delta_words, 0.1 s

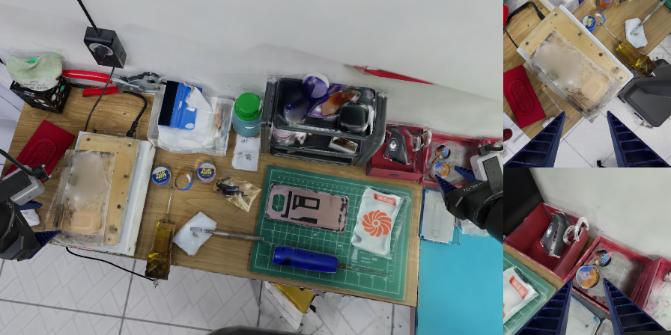R 389 899 242, -30 67 68, 92 0 40, 43. L -347 788 133, 34 91 26, 61 0 -79, 57. Camera 961, 0 96 27, 100 0 0

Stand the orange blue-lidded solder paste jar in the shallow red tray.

R right 3 up 9 near 7 tipaway 0 close 1 L right 0 tipaway 0 open 1
